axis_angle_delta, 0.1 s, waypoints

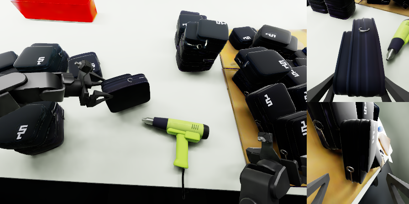R 288 -382 99, 46 -83 -31, -34 -48 81, 99. L 503 194 139, 34 -77 -55, -91 -41 1, 66. Base. Camera 218 26 547, 50 0 -87, 1 -100 0

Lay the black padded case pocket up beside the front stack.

right position: 0.0 0.0 0.0; rotation: 0.48 -0.53 0.70 0.8; gripper: 10.0
left position: -0.1 0.1 0.1; rotation: -0.18 0.22 0.96 0.1; gripper: 4.2
base: 0.0 0.0 0.0
